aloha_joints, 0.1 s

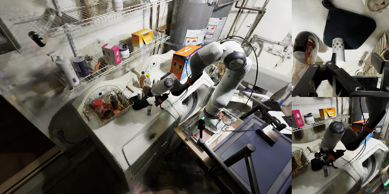R joints 21 -1 23 -141 -65 160 95, 410 386 133, 57 11 -82, -16 99 2, 65. Camera -208 868 988, 53 -42 -74, -60 -80 2
[0.367, -0.010, 0.404, -2.458, -1.130, 2.789, 1.655, 0.78]

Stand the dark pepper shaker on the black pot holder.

[0.432, -0.183, 0.377, -2.615, -0.765, 2.856, 1.230, 0.77]
